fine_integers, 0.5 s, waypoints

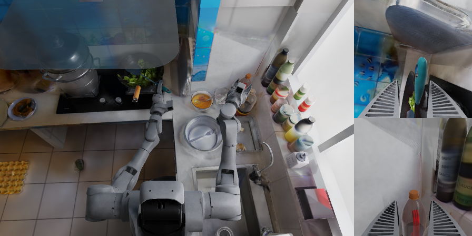R 697 -452 299, 82 -49 -29, -51 -86 0, 69. L 786 40 158, 99 -10 -12, -14 -16 -98, 60. Camera -92 -32 1322, 48 -2 -88, -1 -100 2
69696,-45242,29908,22122,-6107,16401,6881,78646,3950,15840,-13915,12896,-13367,6026

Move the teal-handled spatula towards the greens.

69695,-45245,29911,22109,-6105,16402,6962,70304,4888,16475,-13938,12963,-13244,6203
